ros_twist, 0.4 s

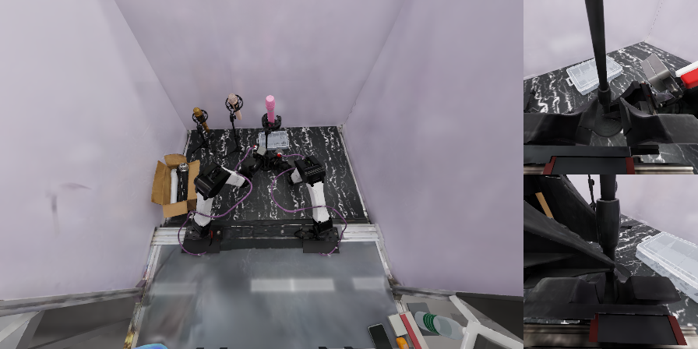R 447 -25 44, 51 86 2, 86 -51 0, 16. L 440 -27 112, 85 -53 -5, -53 -85 -1, 46. Camera -197 -22 977, 50 2 -87, 1 -100 -2

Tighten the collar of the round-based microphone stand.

right_twist: {linear: {x: -0.001, y: 0.000, z: 0.000}, angular: {x: 0.00, y: 0.00, z: 0.00}}
right_gripper: {position: 0.000}
left_twist: {linear: {x: 0.000, y: 0.001, z: -0.001}, angular: {x: -0.01, y: 0.01, z: -0.01}}
left_gripper: {position: 0.046}
